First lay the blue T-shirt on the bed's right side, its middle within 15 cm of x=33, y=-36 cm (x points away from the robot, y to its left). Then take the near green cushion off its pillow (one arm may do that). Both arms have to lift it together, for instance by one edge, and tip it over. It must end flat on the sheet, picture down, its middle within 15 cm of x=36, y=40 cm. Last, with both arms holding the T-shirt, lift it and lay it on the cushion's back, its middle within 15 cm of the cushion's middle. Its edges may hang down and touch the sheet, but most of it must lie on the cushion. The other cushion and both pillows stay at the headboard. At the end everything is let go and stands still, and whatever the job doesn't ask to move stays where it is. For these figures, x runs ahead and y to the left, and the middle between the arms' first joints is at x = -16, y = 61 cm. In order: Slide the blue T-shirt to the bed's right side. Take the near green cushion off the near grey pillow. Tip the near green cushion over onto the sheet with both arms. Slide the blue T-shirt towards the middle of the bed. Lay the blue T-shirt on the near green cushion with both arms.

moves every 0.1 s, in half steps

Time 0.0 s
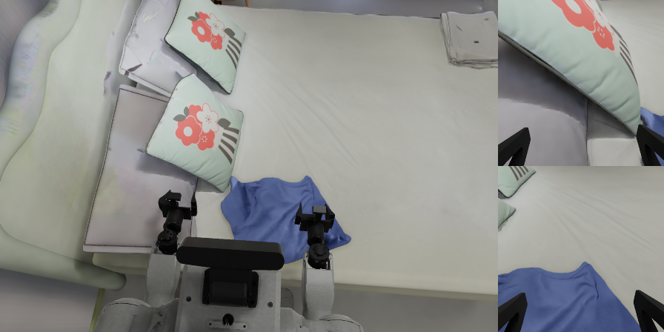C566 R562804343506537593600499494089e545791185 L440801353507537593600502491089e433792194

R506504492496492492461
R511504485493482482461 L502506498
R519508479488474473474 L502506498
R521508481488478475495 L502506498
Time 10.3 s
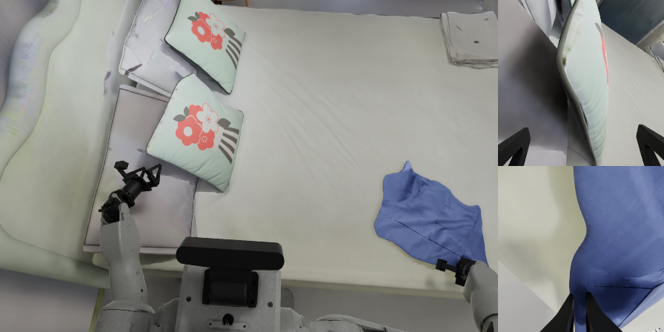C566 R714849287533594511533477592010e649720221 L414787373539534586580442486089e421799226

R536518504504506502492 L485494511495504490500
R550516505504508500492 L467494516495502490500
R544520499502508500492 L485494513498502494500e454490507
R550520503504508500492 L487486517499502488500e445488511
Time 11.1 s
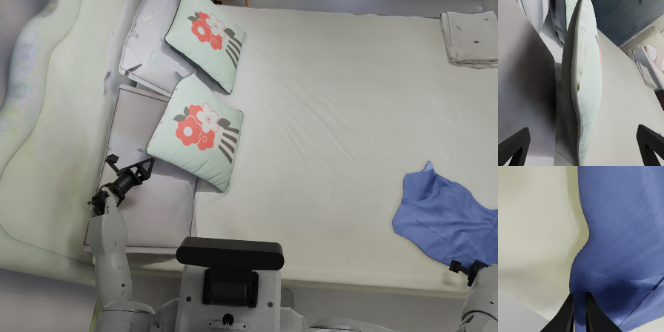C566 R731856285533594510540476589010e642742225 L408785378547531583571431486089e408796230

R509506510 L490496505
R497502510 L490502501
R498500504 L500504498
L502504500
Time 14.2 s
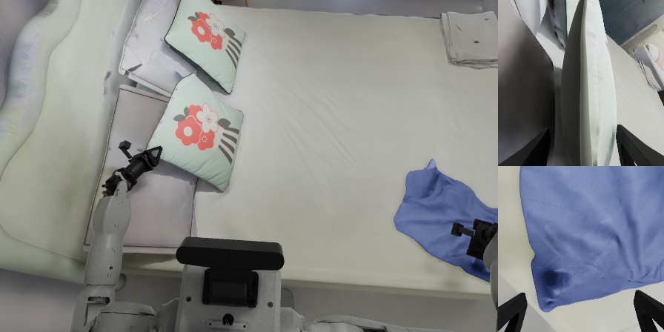C566 R713818315519597513538480590089e652710229 L414791393547532583571431486047e388788240

R467490548502500506500 L498494502500500500460e478488501
R468504534 L500494502502500500461e474486500
R472506532500500506500 L498496500500502500477
R473494544504500506500 L498498498500500500489
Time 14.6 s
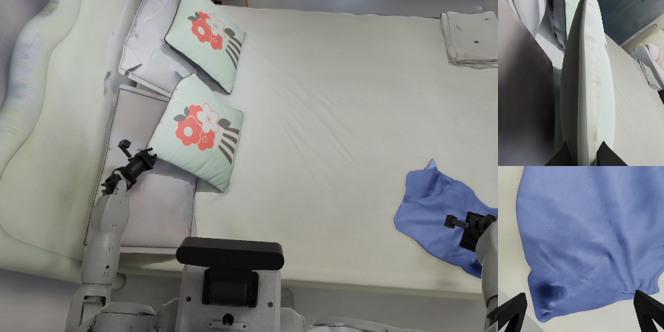C566 R707819320516598511539483591089e650718229 L414790394547532582571431486010e385787241

R471486552502498506500 L498498500500500500490
R469484560 L498498500500500500490
R466486566504498506500 L500500500500500500490e480488499
R460496564502500508500 Le478488499
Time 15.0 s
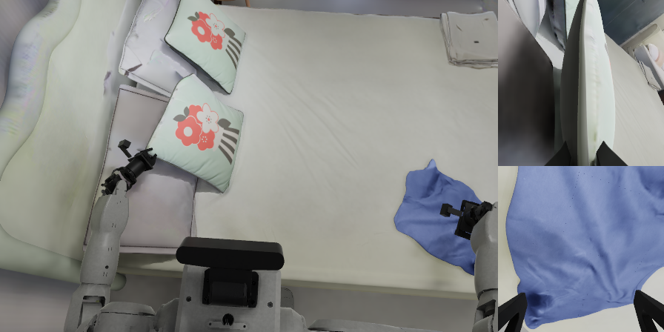C566 R702815331513598512538484591089e648725233 L414791394547532582571431486010e385786241

R461498558502500506500
R465498558502500506500
R467494560
R480496541
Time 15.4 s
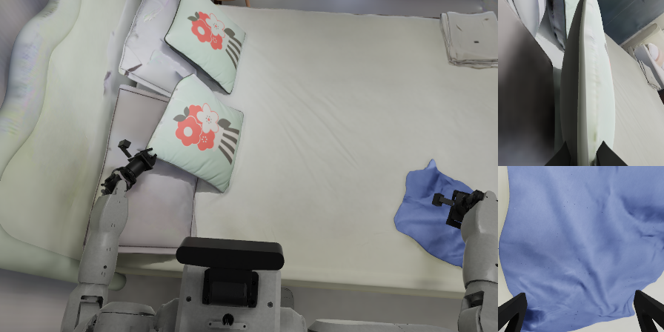C566 R696815341510599513538484591089e645733238 L414790394547532582571431486010e383785241

R489498519
hold
R502502494
R504502496
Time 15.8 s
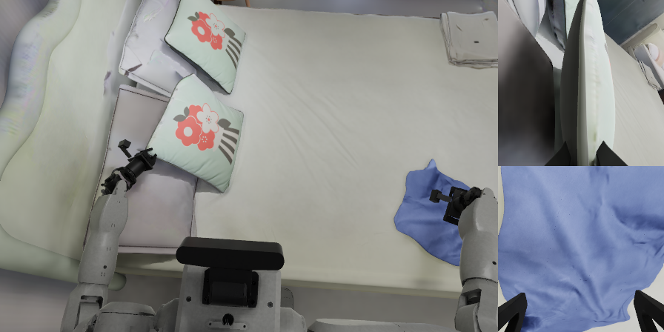C566 R695815343509599514538483591089e645734240 L414791394547532582571432486010e383785241

R502500498
R502500498
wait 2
R491492519500498504500 L512492497502504504491
R482484537500496508500 L524484493504508506490
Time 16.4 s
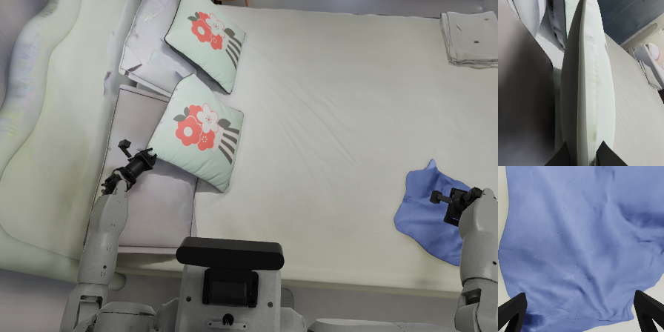C566 R695815341508599511539487591089e644735241 L414790394547532582572432485010e382785241

R475476558503496510500 L541468488507516512490
R470476564505496510500 L535474488507514510490
R466476564503496512500 L545466485509520510491
R471484552503496510500 L531478490504514506491e472482506
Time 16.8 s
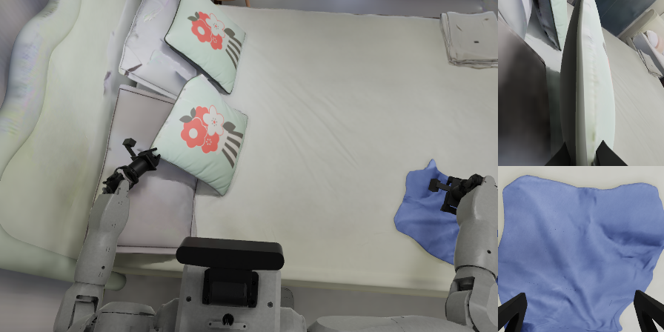C566 R691810352502599513537488592089e642738249 L420786392551533580575438477010e379782241

R465480560503496512500 L553464485507520512491e465474512
R467480552501496512500 L537470488507516510491
R452466577503494516500 L555456485511522513491
R435454592503492520500 L573454478511526517491
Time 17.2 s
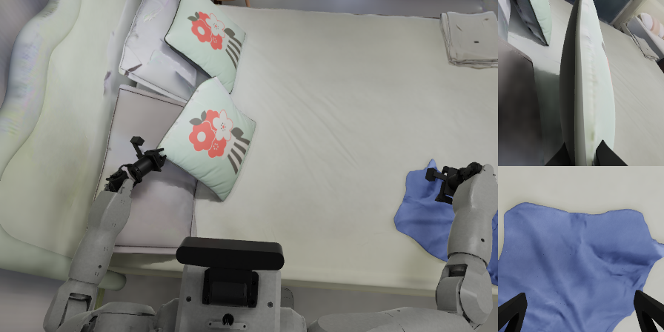C566 R685806361493599512536492593089e638741259 L428781389557534575577446466010e373778244

R420446605504490526500e458508601 L591440475515532521491
R402436604506488530500e459502595 L594442470513534521491
R390430601504488532500e461496588 L591446473513532519491
R382426577504488532500 L587452475515534517490e463458550
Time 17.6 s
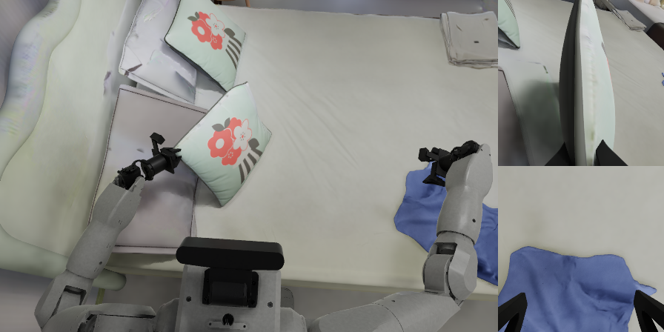C566 R668796376475596511531497595089e632741273 L446773384566538565575462446010e368773251

R385426549504488532500 L587460477515538517490e465456556
R387428527506488530500 L577472483515544513491
R394442506502490528500e511494487 L568476492514548507491
R394448498500490526500e517490481 L572484498512552503490
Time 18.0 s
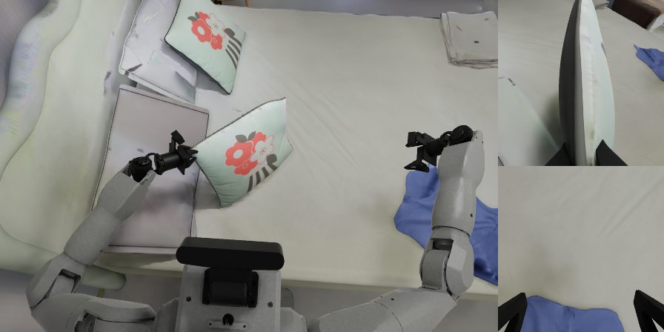C566 R647782382455589512524499597089e631741276 L460768380579538549560474424010e363766261

R397442494500490526500 L574484504514552505491
R399436492501490524500 L582484503514550505491e525484591
R438464494501494514500 L570486500510540503491e526492573
R435472488499492514500e521478481 L574488500510540503491e537496576
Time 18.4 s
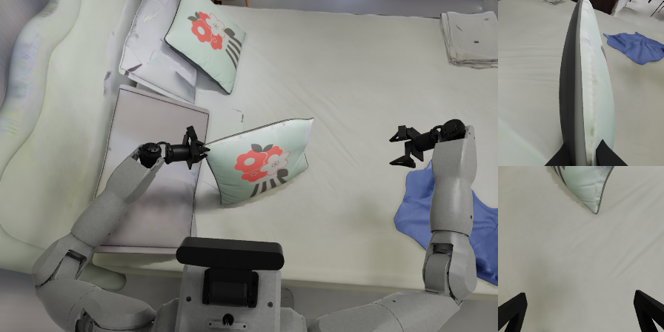C566 R627771381440580508517503599089e633741273 L474766380589538525534482408010e366762276

R459486490499496510500e523468483 L556492499506528502491
R443462483501494512500 L562492498506528502491
R470464494502498506500 L548498497504522502491
R439454484503496514500 L564494496506530504491
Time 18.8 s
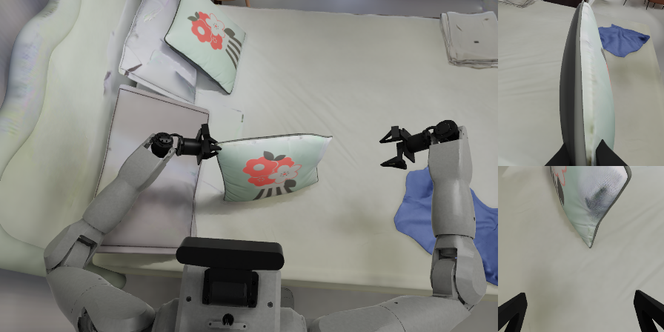C566 R617766378434575506514505599089e636737269 L484765380592538511517488402010e372762286

R457478488501498510500e517476483 L548496497504522504491
R438476476499494514500e523472475 L558496495504526504491
R436470468499494512500 L566496494506528504491
R436446472503494514500 L562494492504528504491
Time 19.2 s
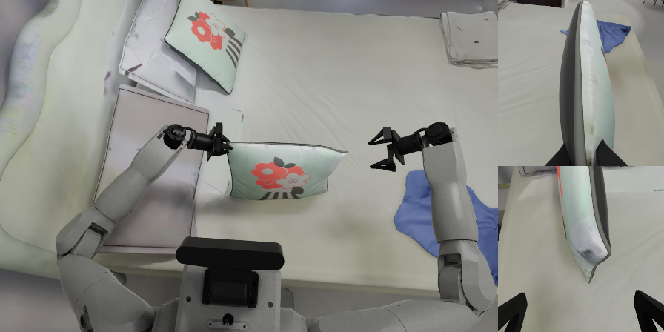C566 R604760373426568502509507599089e639734265 L494764380592539497500493400010e379761295

R448470475501496510500 L556494493504522504491
R475490487e511486487 L530498492500512502491
R494502492e508486492 L514498493498506500491
R504504498 L504500496
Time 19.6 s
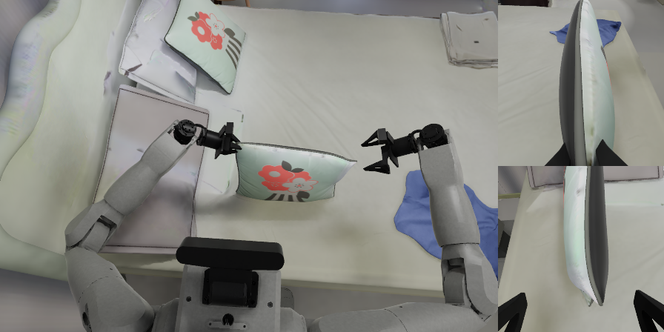C566 R598759370424565500508509599089e641732262 L500763379591541491493495400010e384760300

R502494504
R502496504
L500500496
hold
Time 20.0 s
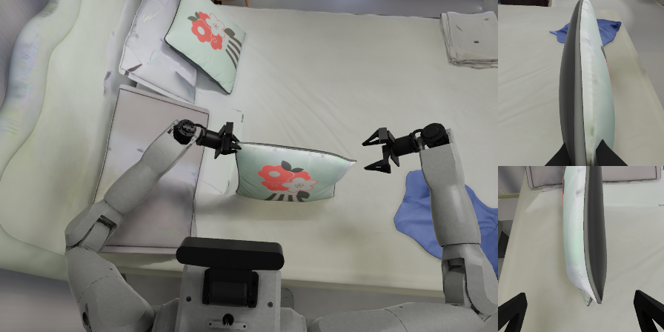C566 R599758371424565501508508599089e641732262 L500764379591541491493494400010e384760300

hold
R488512499
R474522498
R456540495498502500500
R444550493496502500500
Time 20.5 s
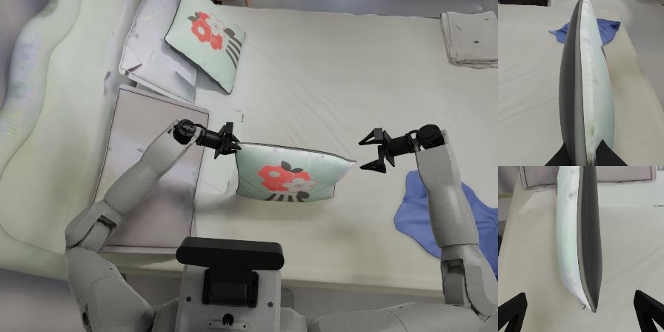C566 R596759372424565504510505599089e641733262 L500764379591541491492494400010e384760300

R437560490494502500500e498510492
R433560490496502500500e496512494
R447540491
R462524496500502500500
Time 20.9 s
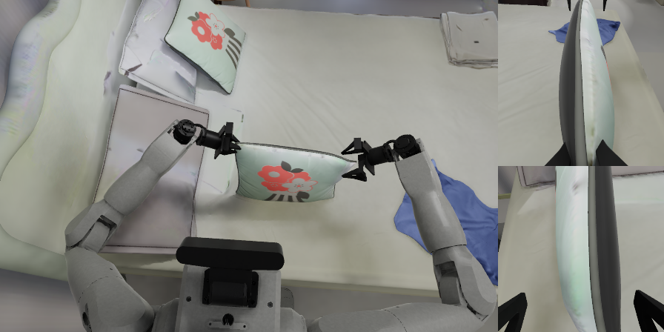C566 R584772370425566503512509599089e640736261 L500764379591541490492494400010e384760300

R478512499500502502460
R490506499498500502460
R494502498498500500460
R494500498500500500460
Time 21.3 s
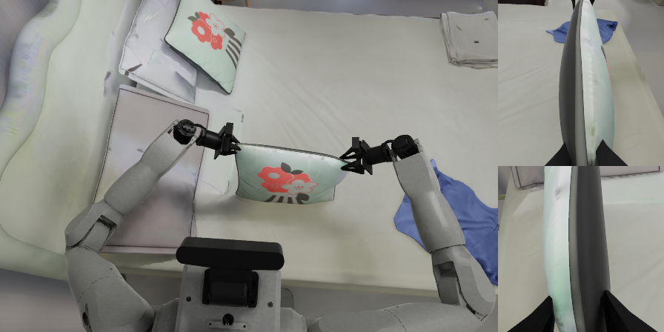C566 R583772371425566505514508599032e640736261 L500764378591541489491493401010e384760300

R496500498500498502461 L500498506
R496500494498498502476 L500498508
R496500496498498502484 L500500506
R496500496500498500484 L500500504
R498500498500500500484 L500500504
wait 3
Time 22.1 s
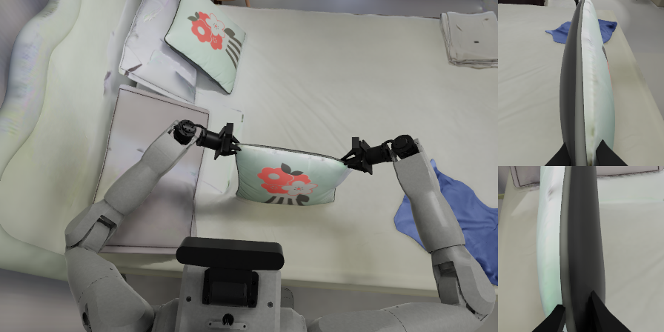C566 R583773371425566505514508599017e640737261 L500764378591541489491493401010e383760300

hold
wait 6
R504476504504498502490 L504478498504498500491
R508454508508496502490 L508456496510496499491
R517414515518494499490 L518416491518494499491
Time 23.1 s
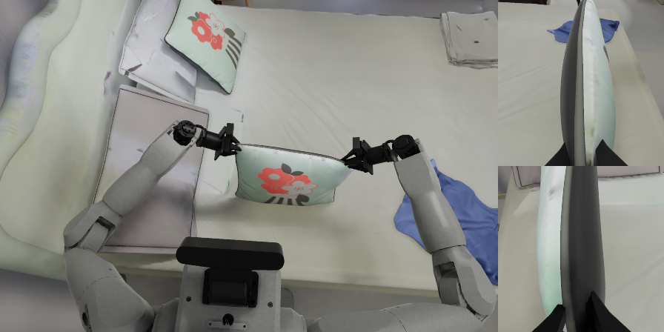C566 R583770371425566505512506599017e640735260 L500761377590542492493494400010e382760300

R521384521526490498490 L523382491528492496491
R523370519538486498490 L526374470540488496491
R523378511544484497490 L525386452546486495491
R509442485538490498490 L514458429548492495491e467520448
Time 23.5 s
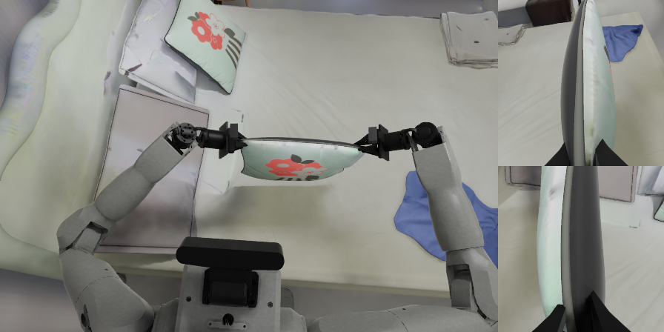C566 R588746374426565517504478598017e644728258 L505738371591539511503522403010e379758298

R500492474528496498490 L503504450528498498490e477522455
R498530460520498499490 L496544438530500500490e466524434
R498530464520498501490 L497532454520500501490
R496530464522498501490 L495542448528502498490
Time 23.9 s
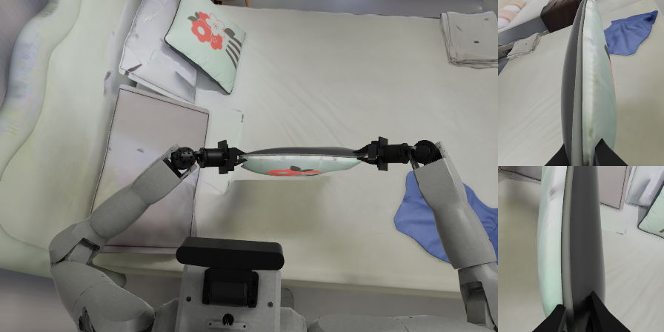C566 R587752368426562526502463593017e648721247 L504745362591537520505539408010e373761288

R492534464522500501490 L496536460522504499490
R494542460524500499490 L493552450528502498490
R494544460522500501490 L494546458520502501490
R490556459526500500490 L491562452524502501490
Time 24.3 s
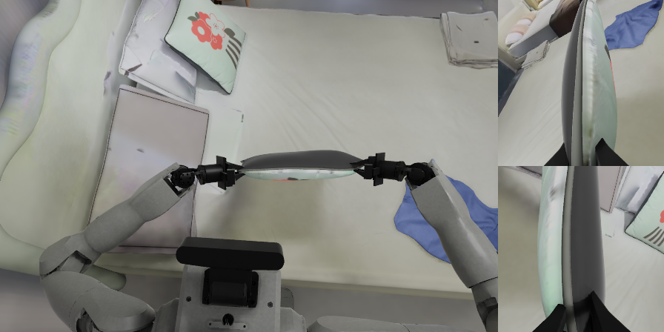C566 R586759362426557536501447585017e651711238 L503754355591532526505555417011e368763278

R494546468518500499490 L492550464516502501490
R490558461522498499490 L489564457522502499490
R492538474518498501490 L492546468518502499490
R488552465526498500490 L490562459524502499490
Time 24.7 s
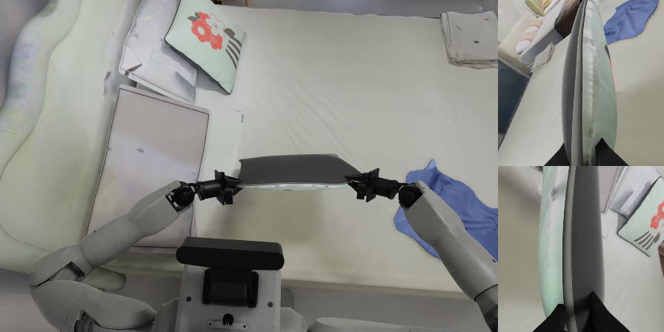C566 R584771355426551544501436576016e652705233 L501766348591528530504566425011e363763269

R493538476518500501490 L494546468516502501490
R486556467524500501490 L490566459524502501490e489510445
R482578461532498502490 L485592451530502500490e490512430
R477600453534498502490 L480618439536502498490
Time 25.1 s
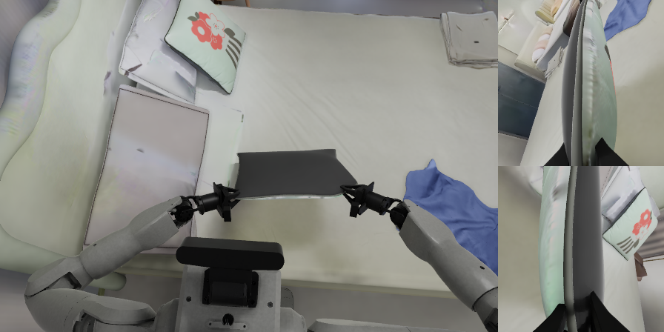C566 R582780351427543553501423563016e653704231 L499776343591523534504578437011e361764261

R475614449528498500490 L476636433530500498490
R471620452526498502490 L474630437528500500490
R472610460528498504490 L473622447528502502491
R472608464530498502490 L473616457530502502491
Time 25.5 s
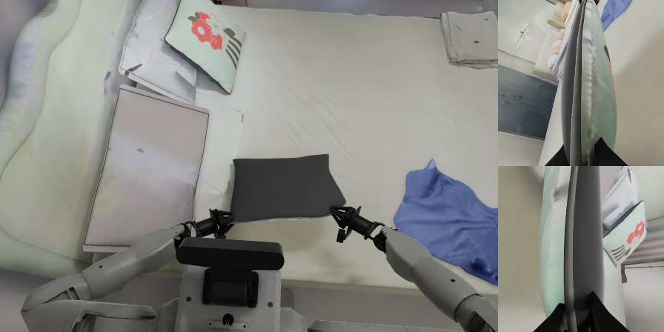C566 R577806339425531559498410545016e650720229 L493805330591513539506590457010e361767246

R476608467528498502490e462618472 L478618461530500502491e527532450
R485570481516500503490e471584476 L491574477516500503491e524526467
R489574481520502503490e465586476 L493580476516500503491
R491552482516502505490 L497548486512502501491
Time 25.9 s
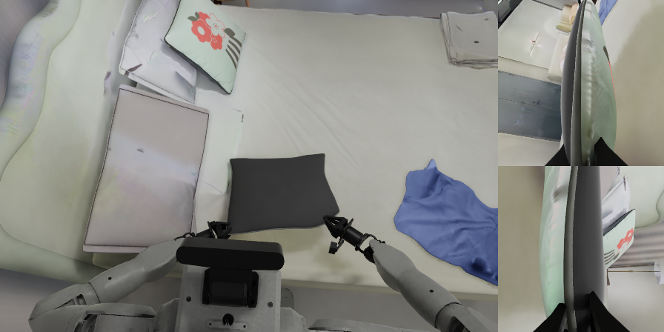C566 R574821335425522563498405531016e644736225 L491821325591507541505596471010e365771240

R485558485514500503490 L491560486514500501491
R489560485518500503490 L495564482518500501491
R491568484522498501490 L495576484520500501491
R489570485520500503490 L495576486518500501491
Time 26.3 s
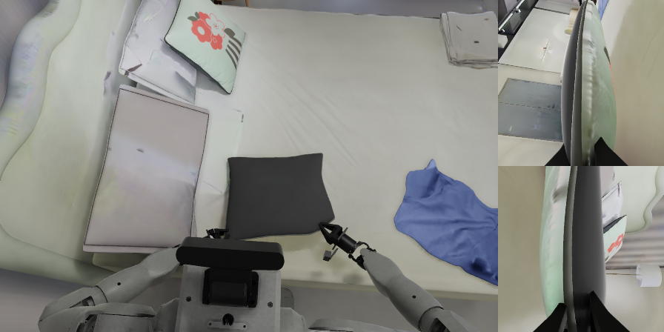C566 R572832331425513564498402517016e638748223 L489833322591501541505599486010e370775238

R492552492516500503490 L497562490512500503491
R494542494510500501490 L498548494508498502491
R496524498e477530489 L500530500
R498512498e487518491 L500516500
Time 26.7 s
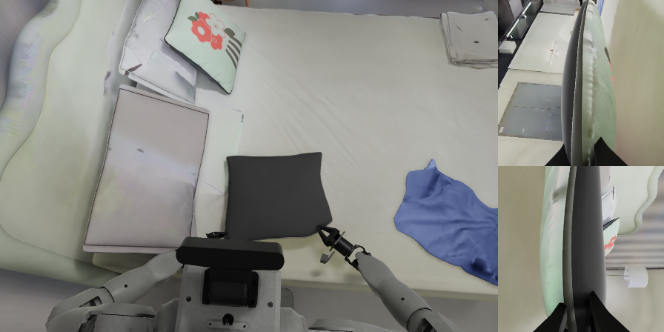C566 R571837332424508565499401510016e633756222 L488839322591498542506600493010e373778238

R498506498 L502510498
R502506496 L502510496
R502504496 L502508498
R500504496 L502508498
R498502496 L502508498
L502508498
L502506498
L502506498
R500502498500500500540 L502504498498500502540
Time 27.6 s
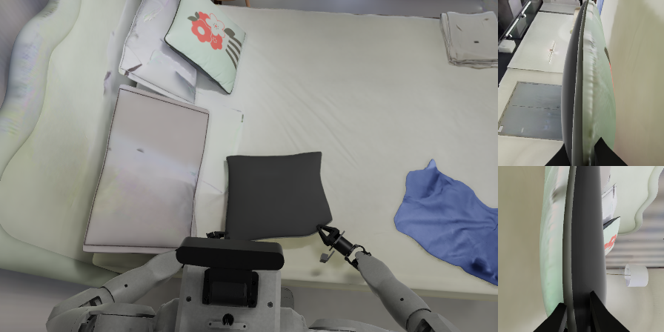C566 R571838332425508565499401510016e632757222 L488839322591498542506600492010e373779238

R500502498500500500540 L500504498498500502540
R500500500502500500540 L500498500502500500540
R502494506504500498532 L498494502504500498537
R504494508502500498519 L498496502502500498524
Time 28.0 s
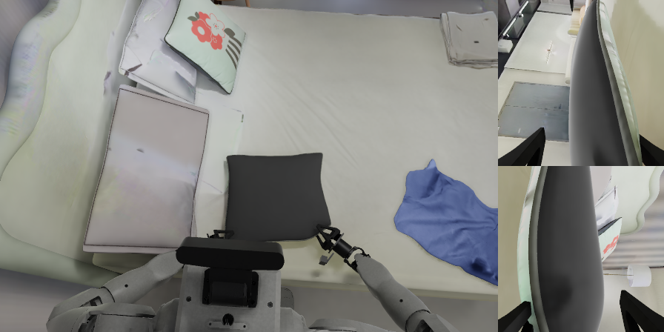C566 R571839330424508565500401512070e632757221 L488840321591499541505599491068e373779238

R506498506502500498509 L498498502500500500511
R504496504
R500500502
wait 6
R517498483 L495500476
